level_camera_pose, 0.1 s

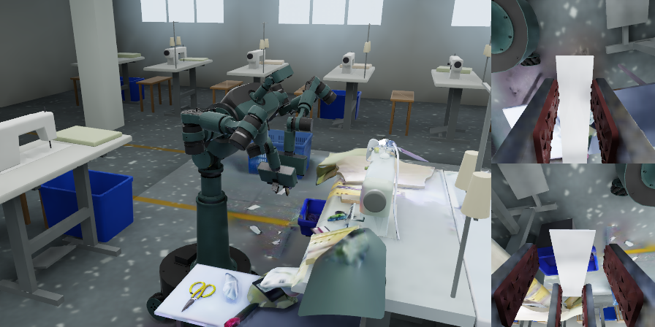R 153 734 1667, 23 88 41, -87 0 49, 41. L 180 729 1717, -1 100 0, 87 1 -50, 18. Base. Head 5 60. Camera 806, 0 34 94, 100 0 0
R538683667523588541413500549041 L545682679499600500587501450018 B500500500 E500500

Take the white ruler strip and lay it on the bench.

R538683667523588541413500549036 L545682679499600501587501450006 E499500
